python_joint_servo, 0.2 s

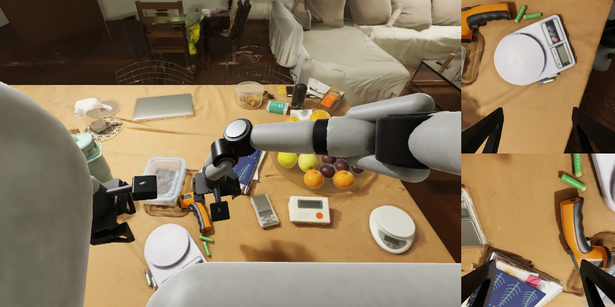R joints -55 4 -80 -74 -49 -30 -67, 428 98 150, 7 -4 -100, -16 99 -5, 77. L joints -57 103 -82 -135 16 21 -40, 291 274 257, 6 -26 -96, -97 -25 0, 63. Torso joints 720. Base. Camera 63 59 704, 70 1 -71, 1 -100 0
right.servo_j([-0.962, 0.076, -1.391, -1.293, -0.847, -0.516, -1.171])
right.gripper.move(0.077)
left.servo_j([-0.992, 1.799, -1.440, -2.356, 0.275, 0.372, -0.693])
left.gripper.move(0.063)
torso.move(0.720)
base.move(0.000, 0.000, 0.000)

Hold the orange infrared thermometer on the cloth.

right.servo_j([-0.908, -0.057, -1.374, -1.104, -0.961, -0.638, -1.109])
right.gripper.move(0.076)
left.gripper.move(0.062)
